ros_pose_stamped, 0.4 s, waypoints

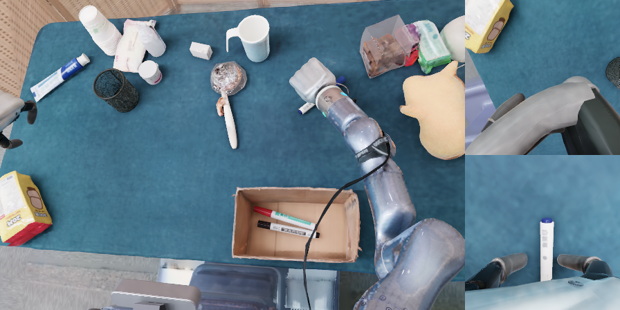R 551 -202 29, -9 -7 -99, 73 68 -11, 38, tips -13 96 119, -31 128 143, -34 76 91, -46 75 79, -60 76 58. L 363 405 239, -9 3 -100, 97 -24 -10, 39, tips 3 93 118, 20 133 139, 25 79 87, 42 76 78, 55 79 64. Camera 161 -191 859, 27 21 -94, 11 -98 -18
right_pose: {position: {x: 0.5515, y: -0.2018, z: 0.0285}, orientation: {x: -0.399, y: -0.915, z: 0.049, w: 0.026}}
right_gripper: {position: 0.0378}
right_thumb: {thumb_x: -0.0134, thumb_y: 0.0956, thumb_z: 0.1188}
right_index: {index_x: -0.0314, index_y: 0.1283, index_z: 0.1434}
right_middle: {middle_x: -0.0337, middle_y: 0.0760, middle_z: 0.0907}
right_ring: {ring_x: -0.0456, ring_y: 0.0746, ring_z: 0.0794}
right_little: {little_x: -0.0603, little_y: 0.0761, little_z: 0.0583}
left_pose: {position: {x: 0.3630, y: 0.4054, z: 0.2391}, orientation: {x: -0.787, y: -0.615, z: 0.028, w: 0.041}}
left_gripper: {position: 0.0389}
left_thumb: {thumb_x: 0.0027, thumb_y: 0.0929, thumb_z: 0.1183}
left_index: {index_x: 0.0200, index_y: 0.1331, index_z: 0.1395}
left_middle: {middle_x: 0.0251, middle_y: 0.0794, middle_z: 0.0871}
left_ring: {ring_x: 0.0416, ring_y: 0.0762, ring_z: 0.0779}
left_little: {little_x: 0.0553, little_y: 0.0786, little_z: 0.0639}

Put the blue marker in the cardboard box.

right_pose: {position: {x: 0.5514, y: -0.1989, z: 0.0102}, orientation: {x: -0.398, y: -0.916, z: 0.045, w: 0.027}}
right_gripper: {position: 0.0235}
right_thumb: {thumb_x: -0.0119, thumb_y: 0.0986, thumb_z: 0.1144}
right_index: {index_x: -0.0312, index_y: 0.1222, index_z: 0.1421}
right_little: {little_x: -0.0604, little_y: 0.0761, little_z: 0.0583}
left_gripper: {position: 0.0438}
left_index: {index_x: 0.0200, index_y: 0.1329, index_z: 0.1395}
